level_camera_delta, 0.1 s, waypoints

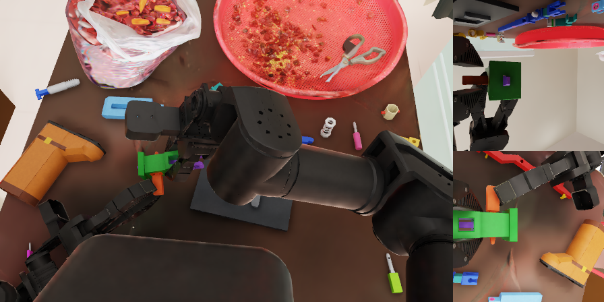R -104 661 308, -40 92 5, -11 -10 99, 34. L -144 677 259, 81 -15 57, -11 -99 -11, 32. Camera 819, 0 89 45, 100 0 0

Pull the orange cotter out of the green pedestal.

R500499499500500500488 L504498504502500500499
